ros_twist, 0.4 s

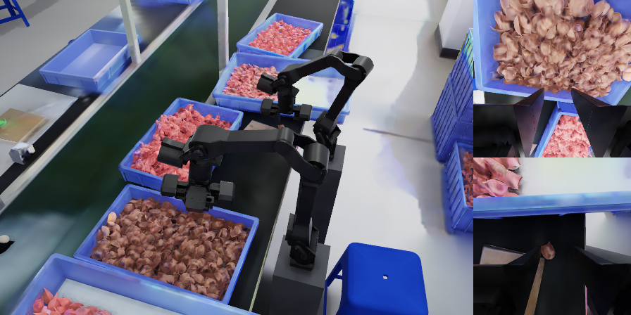R 169 -340 37, -3 -34 -94, -100 0 3, 50. L 305 243 147, 16 0 -99, 96 24 16, 43. Camera -9 869 968, 22 -70 -68, -96 -29 -1

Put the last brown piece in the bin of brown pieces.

right_twist: {linear: {x: 0.012, y: 0.008, z: 0.002}, angular: {x: 0.04, y: -0.01, z: 0.30}}
right_gripper: {position: 0.050}
left_twist: {linear: {x: 0.000, y: 0.000, z: 0.000}, angular: {x: 0.00, y: 0.00, z: 0.00}}
left_gripper: {position: 0.043}
